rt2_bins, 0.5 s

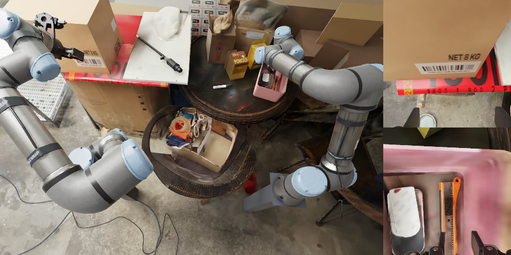R 669 -474 85, -9 -29 -95, -26 -91 31, 35. L 368 534 438, 48 1 -88, -1 -100 -2, 88. Camera -222 11 1081, 44 2 -90, 8 -100 2

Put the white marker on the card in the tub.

0 116 216 163 147 114 51 150 128 128 128 128 128 128 0
